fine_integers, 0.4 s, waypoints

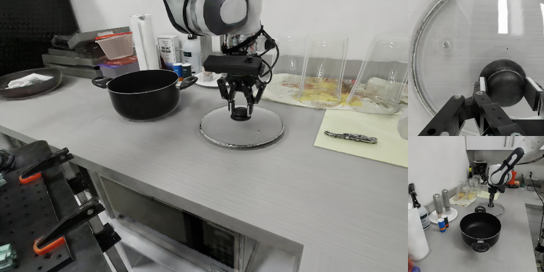R 646 -51 52, 0 0 -100, -36 93 0, 47. Camera 188 -449 356, 52 66 -54, 76 -65 -6
64563,-5096,5163,-5714,30860,-55,4673

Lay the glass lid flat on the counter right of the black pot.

64381,-5286,5766,-5662,30901,7,8756
